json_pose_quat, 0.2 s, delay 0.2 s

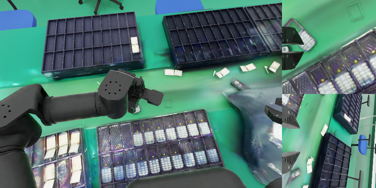R 262 -445 269, 73 32 -60, 38 -93 -3, 52. L 384 38 83, 2 1 -100, -87 49 -2, 15. Camera 155 36 782, 39 -5 -92, -14 -99 0
{"right": {"position": [0.262, -0.445, 0.269], "rotation": [0.098, -0.879, -0.167, -0.436], "gripper": 0.052}, "left": {"position": [0.384, 0.038, 0.083], "rotation": [0.011, -0.503, 0.864, -0.003], "gripper": 0.015}}

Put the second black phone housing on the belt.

{"left": {"position": [0.269, 0.037, 0.047], "rotation": [0.000, -0.398, 0.917, 0.002]}}
